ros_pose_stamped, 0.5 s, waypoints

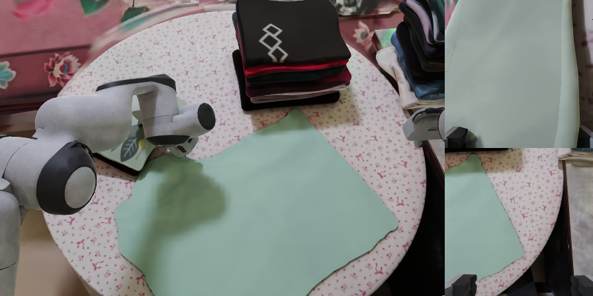R 337 -469 331, 4 1 -100, -4 -100 -1, 78. L 631 197 59, 38 59 -71, -41 -58 -70, 78. Camera -83 69 1060, 53 -7 -84, -13 -99 0
right_pose: {position: {x: 0.3374, y: -0.4686, z: 0.3311}, orientation: {x: -1.000, y: 0.022, z: -0.018, w: 0.005}}
right_gripper: {position: 0.0780}
left_pose: {position: {x: 0.6311, y: 0.1973, z: 0.0591}, orientation: {x: -0.884, y: 0.272, z: -0.101, w: 0.367}}
left_gripper: {position: 0.0778}

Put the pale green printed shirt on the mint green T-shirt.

left_pose: {position: {x: 0.6388, y: 0.1931, z: 0.0540}, orientation: {x: -0.885, y: 0.274, z: -0.110, w: 0.360}}
left_gripper: {position: 0.0000}
